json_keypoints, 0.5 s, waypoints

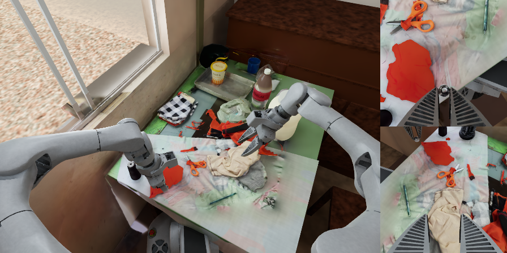R 547 -231 180, 0 47 -88, 100 0 0, 60. L 429 114 99, 4 -14 -99, -93 -38 2, 19. Camera -5 10 1025, 63 -2 -78, -6 -100 -2
{"right": {"points": [547.3, -287.7, 285.8, 507.6, -231.5, 179.6, 587.3, -231.2, 179.9]}, "left": {"points": [424.3, 130.3, 217.5, 410.5, 106.3, 99.1, 446.9, 121.2, 98.3]}}

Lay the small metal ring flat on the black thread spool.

{"right": {"points": [547.3, -287.8, 285.7, 507.5, -231.8, 179.5, 587.6, -231.5, 179.8]}, "left": {"points": [479.1, 253.3, 267.5, 470.5, 227.7, 149.2, 502.6, 245.3, 148.7]}}
